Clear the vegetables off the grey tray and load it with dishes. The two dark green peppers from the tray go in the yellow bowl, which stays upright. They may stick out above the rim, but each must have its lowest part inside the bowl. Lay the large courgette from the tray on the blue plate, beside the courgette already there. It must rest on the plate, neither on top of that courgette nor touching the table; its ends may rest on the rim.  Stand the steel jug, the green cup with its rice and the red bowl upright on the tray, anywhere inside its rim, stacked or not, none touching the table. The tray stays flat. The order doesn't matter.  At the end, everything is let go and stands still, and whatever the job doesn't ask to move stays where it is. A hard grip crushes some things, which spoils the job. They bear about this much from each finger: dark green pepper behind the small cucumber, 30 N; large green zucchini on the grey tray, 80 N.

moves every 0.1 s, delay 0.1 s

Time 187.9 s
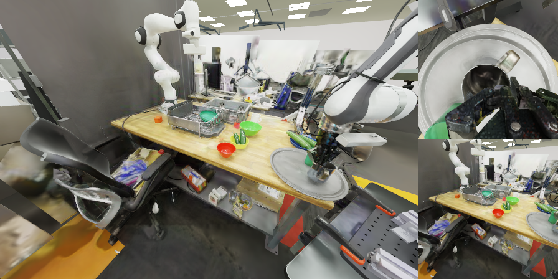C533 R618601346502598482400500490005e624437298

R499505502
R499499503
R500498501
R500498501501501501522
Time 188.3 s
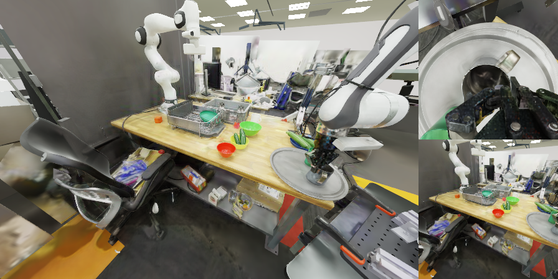C533 R618604346502598482401500490005e622439301

R500498500501501501522
R500498500501500501521
R500498499501500501513
R499498498501500500505
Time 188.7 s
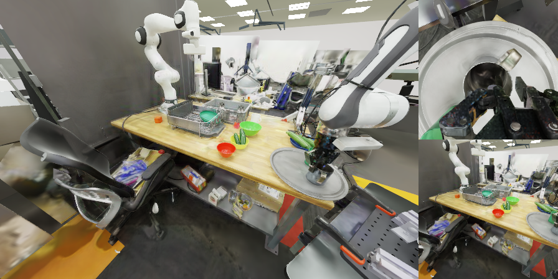C533 R618604347502599483400500490025e622439301

R499498497
R499498497
R500498496
R500498497
R499497497
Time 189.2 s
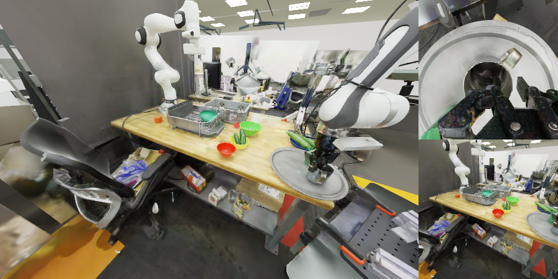C533 R618604347502599483400500490027e622439301

R499497498
R498497499
R499497499
R499498500
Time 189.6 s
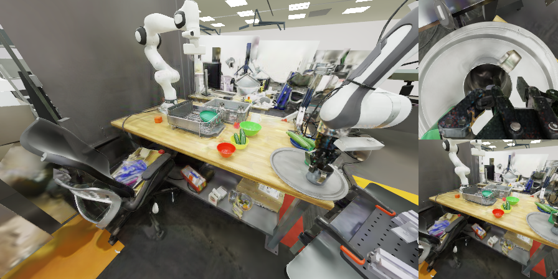C533 R618604346501599484401500490027e622439301

hold
hold
R502501501
R502501500
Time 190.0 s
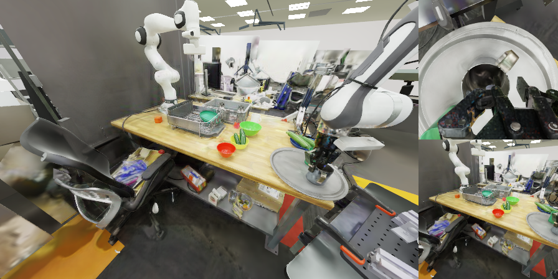C533 R618603346501599484400500490027e623439300

hold
hold
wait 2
R500492501
R500483502
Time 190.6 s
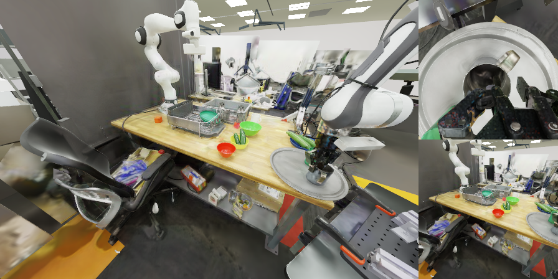C533 R618603346502599484400500490027e623438300

R493464508499501501500
R485448511499501503500
R462449523500501507508
R443455535501501510508
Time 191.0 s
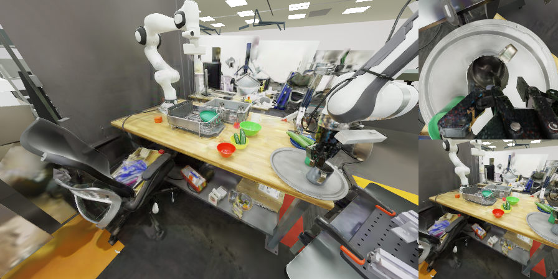C533 R617596349503599485401501490028e626436295

R429470543501501511507
R422485547501501511500
R418498549501500512500
R419508550501499512500
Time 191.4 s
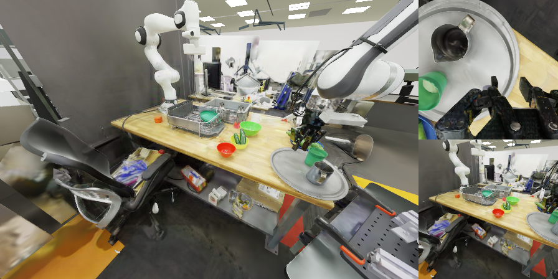C533 R598584361491599491401490492036e627434291

R420516552500499512500
R420520554501499512500
R419522555501499512500
R419524556501498512500
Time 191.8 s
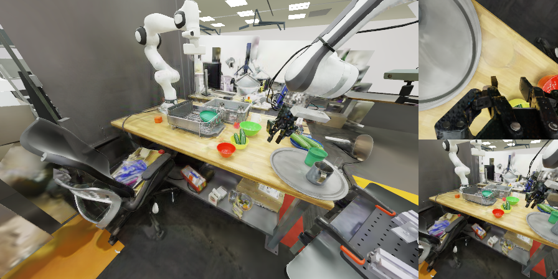C533 R574584374479598495403479493036e617439298

R425524553501498511500
R431524549501498510500
R445523539500499508500
R457521530499499506500
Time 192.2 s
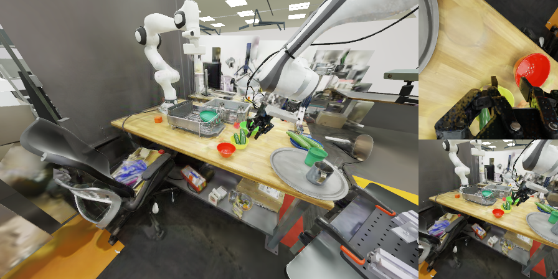C533 R554587387471596498405471492036e608447307

R472517520498499505500
R481513512497499504500
R487510506497499504500
R490509503497499504500
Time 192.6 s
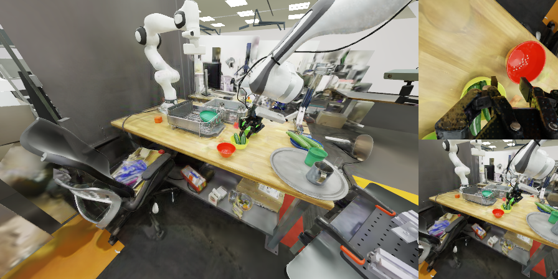C533 R548590393469595500405469491036e604453311

R491508500496499504500
R491508500496499504500
R493508500497499503500
R495506501
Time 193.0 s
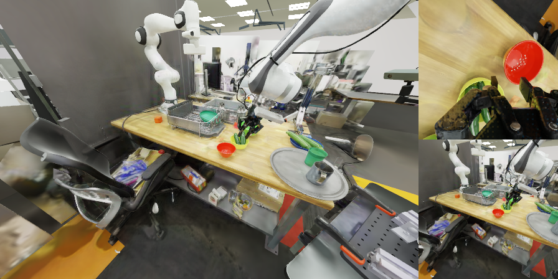C533 R546590393467594498406467492036e604454312

R497504501
R498501500
hold
R500498499
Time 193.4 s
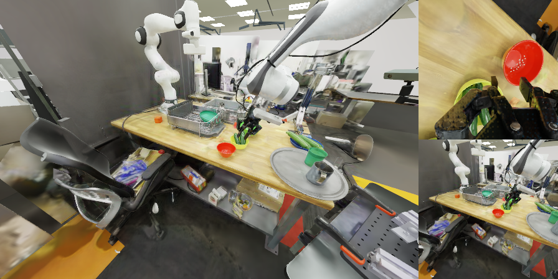C533 R545592393466594496406466491036e604455314

R501498499
R502499498
R502499498
R502499498
R502499498
R502499498
R502499498
R502499498
R502499498
R502499498
R502499498
R501498499
R501498499
R501498500
hold
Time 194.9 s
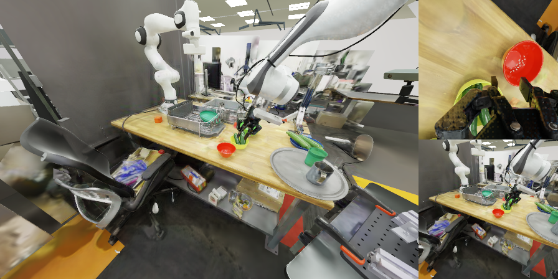C533 R545592393466594496406466491036e604455314

hold
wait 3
R498507500
R496513499
R491527497
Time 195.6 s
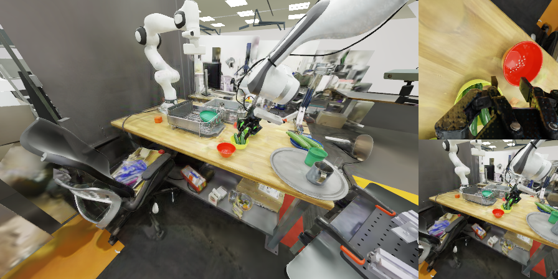C533 R545592393466594496406466492036e604455314

R486539497
R482547500
R481549504
R481544509
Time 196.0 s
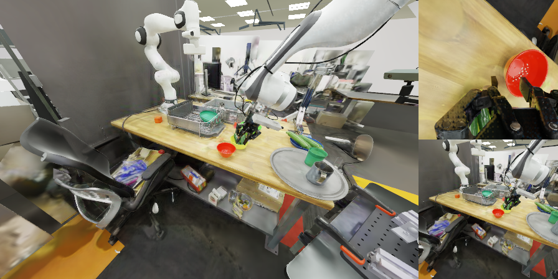C533 R544599389466594495406466491036e602458316

R481538512
R483530513
R485524513
R488517513
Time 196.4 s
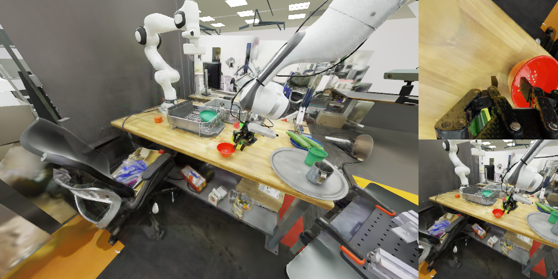C533 R541608388467594494406467491036e599464319

R490512512
R491510511
R491509510
R492509510502501501463
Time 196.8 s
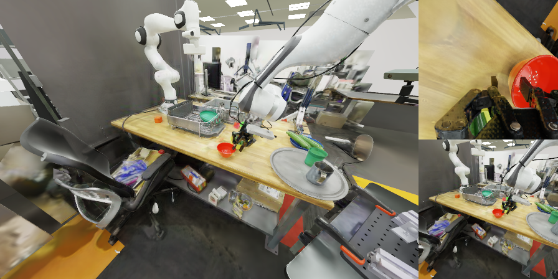C533 R540609389467594495406467491036e598466320

R492510510502501501463
R493509508502500501466
R496508506501500501475
R498504504500500500484
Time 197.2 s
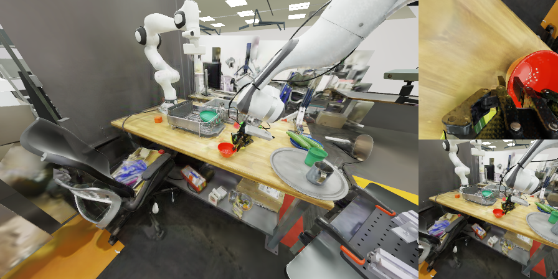C533 R539611391466594496406466491012e597467321

R500502501500500500490
R502503499500500499491
R502504498499500499491
R502503498
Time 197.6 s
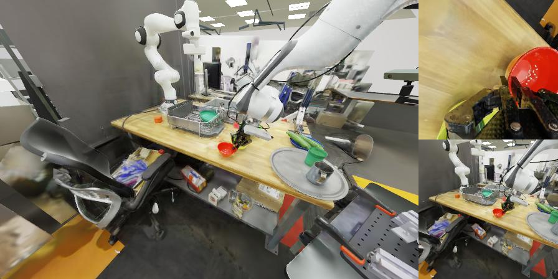C533 R538611392465594497407465491008e597468321

R502503498
R502495498
R502486498
R514470497499497499491
R526454495499495499491
R549443490499489499492
R568438481498485500492
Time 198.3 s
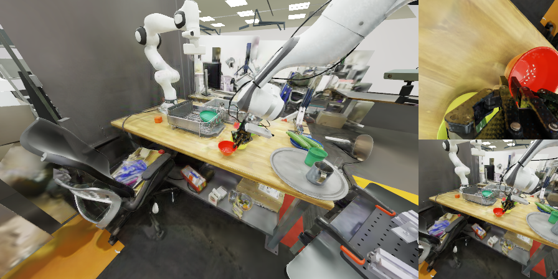C533 R540607394466594498407466488008e599465320

R584441474497481500492
R592447469497479499492
R594455466497477499492
R593462464497475499492
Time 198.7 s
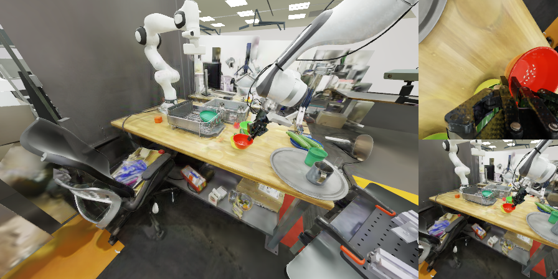C533 R562595394467594493410466472008e611454317

R591470464497475500492
R590476465497475500492
R587486467497476500492
R584494468497478500492
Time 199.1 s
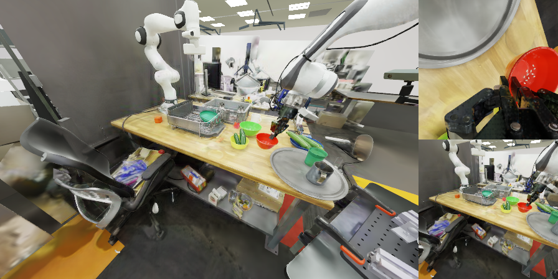C533 R589590390470594485419467452008e622447315

R572508470498481501492
R561518473498483501492
R541528477497487500492
R526535482497489499492
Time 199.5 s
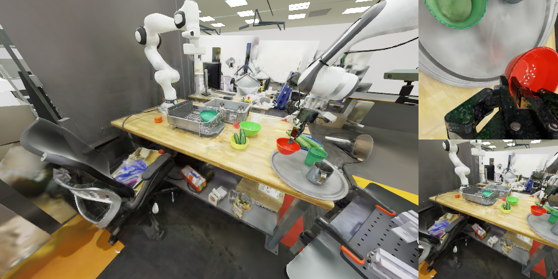C533 R611595386473594480429466438008e628447316

R512535487498492499492
R505533494499495499492
R500524499
R499517502
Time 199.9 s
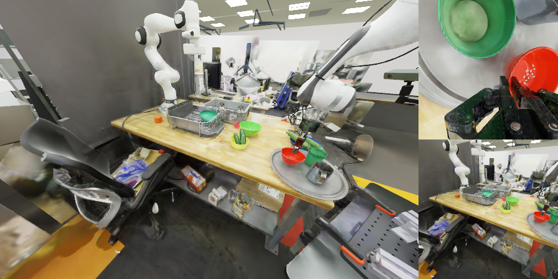C533 R616607381476594475434465433008e628452322

R499507503
R500500503
hold
hold
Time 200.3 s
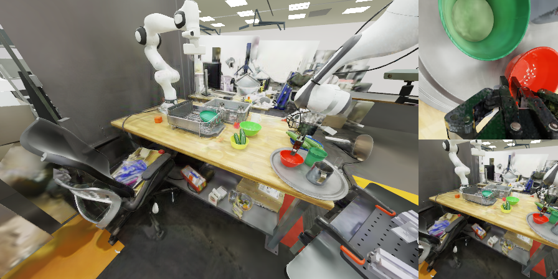C533 R616610382476594475435465433008e628455325

R500498500501501500522
R500498500500501500522
R500498500500501500522
R500497499500500500514
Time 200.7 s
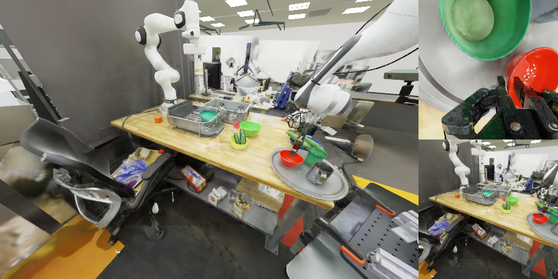C533 R616610382475594475434465433021e628455325

R500497499500500500505
R500497499
R500497499
R500497499
R500497499
R500497499
R500497499
R500497499
R500497499
R500498498
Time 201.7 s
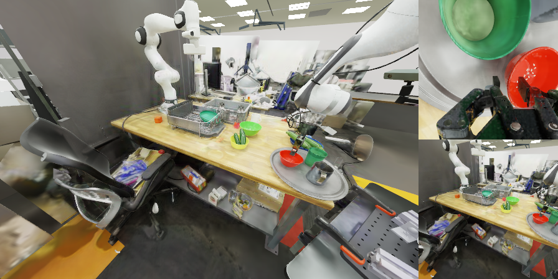C533 R616610382475594476434465433030e628455325

R500499498
R500500497
R500500497
R500500497
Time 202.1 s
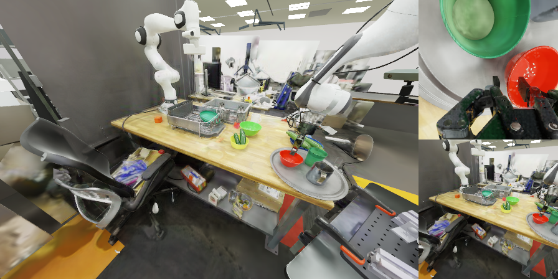C533 R616610382475594476434465433030e628455325

hold
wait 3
R501493501
R503487502
R505470504501500499500
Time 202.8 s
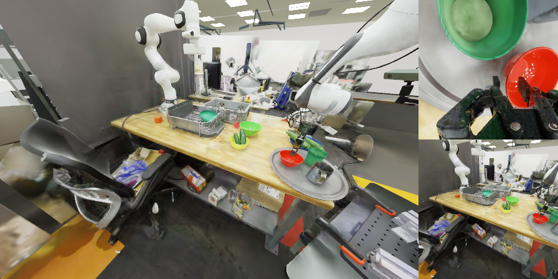C533 R616609382475594476435465433030e628454324

R507455504501500498500
R507438502507501491540
R506426500514501484540
R502427496517501481540
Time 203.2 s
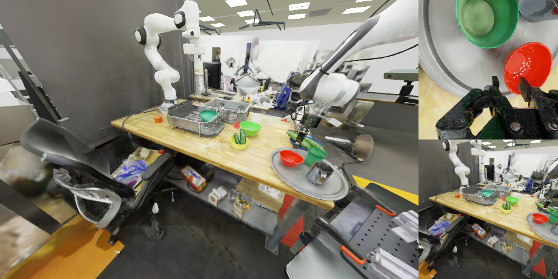C533 R619598385480596480433472431037e630448317

R497433493519501481540
R496450491514501487533
R499465493510502492525
R503481496506502496516
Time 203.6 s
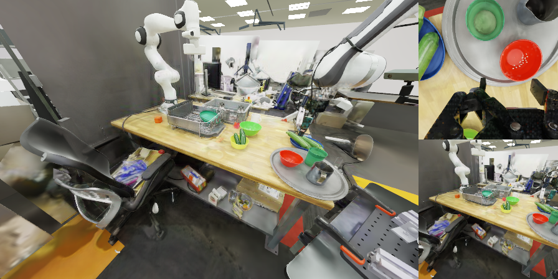C533 R617579384497600495431495428071e631437299

R505492501504502498508
R505498503503501498500
R503501504
R502501505
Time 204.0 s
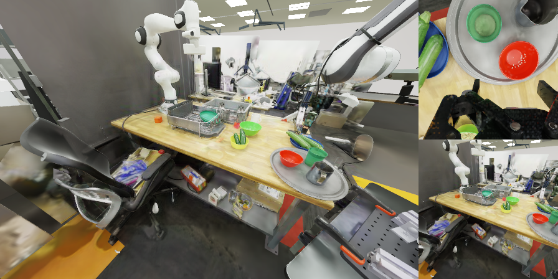C533 R618575383499600498431498428083e633434294

R501500505
R500500505
R500500504
R501501503
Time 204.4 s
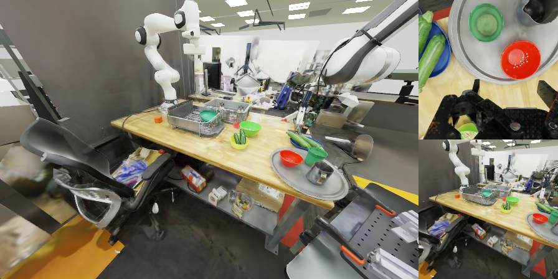C533 R618575384500600500430500428083e633434294

R501501502
R501501501
hold
hold
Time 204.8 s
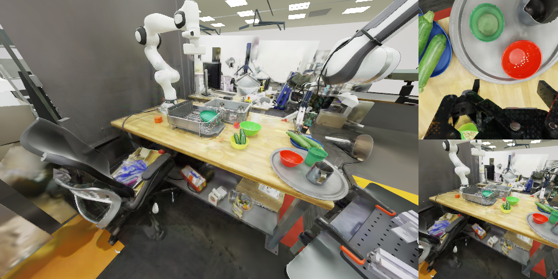C533 R619575384500600500430500428083e633434294

hold
hold
hold
hold
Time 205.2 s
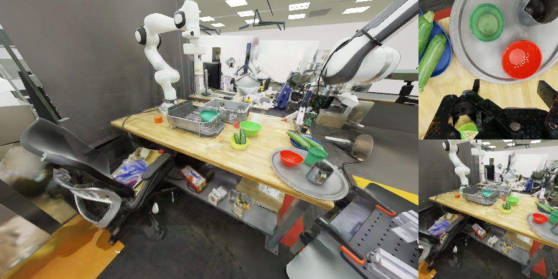C533 R619575384500600500430500428083e633434294

hold
hold
hold
hold
